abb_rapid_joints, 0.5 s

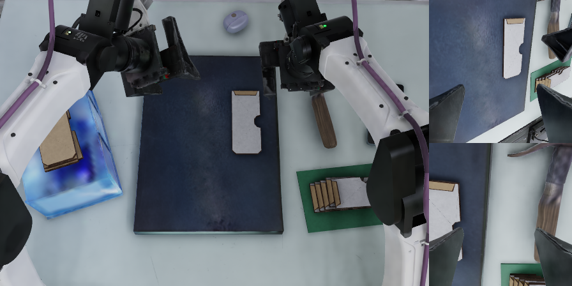R joints 20 126 110 -53 4 13, 453 -146 88, 35 5 -93, 12 -99 -1, 83. L joints -19 110 95 -40 20 -34, 421 84 177, 42 -50 -76, 3 -83 56, 84. Camera -4 2 880, 39 1 -92, 2 -100 0
T_ROB_R: MoveAbsJ [20.0,126.0,109.5,-53.4,3.9,12.6], vmax, fine, tool0;
T_ROB_R: g_MoveTo 83.3;
T_ROB_L: MoveAbsJ [-18.5,109.5,95.2,-40.0,20.1,-34.2], vmax, fine, tool0;
T_ROB_L: g_MoveTo 83.7;

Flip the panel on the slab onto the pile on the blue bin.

T_ROB_R: MoveAbsJ [28.9,140.1,130.8,-67.3,7.8,26.9], vmax, fine, tool0;
T_ROB_R: g_MoveTo 84.5;
